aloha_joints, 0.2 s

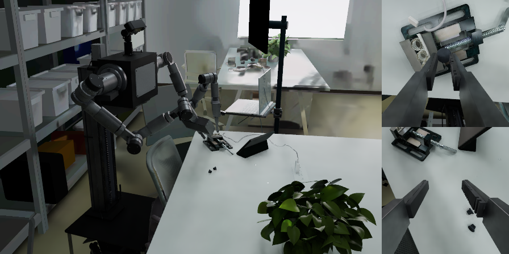R joints 132 -111 -98 -79 21 98 -44, 408 45 149, 21 60 -77, 94 -34 -1, 44. L joints -112 -87 121 -121 -17 132 -60, 381 318 103, 9 -3 -100, 33 -94 6, 16. Camera 940 -1679 870, -32 88 -34, 94 34 0
[-1.953, -1.510, 2.106, -2.112, -0.293, 2.300, -1.050, 0.17, 2.300, -1.930, -1.717, -1.387, 0.372, 1.715, -0.767, 0.48]

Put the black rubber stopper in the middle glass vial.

[-1.940, -1.505, 2.109, -2.149, -0.253, 2.332, -1.179, 0.00, 2.300, -1.930, -1.717, -1.387, 0.372, 1.715, -0.767, 0.47]
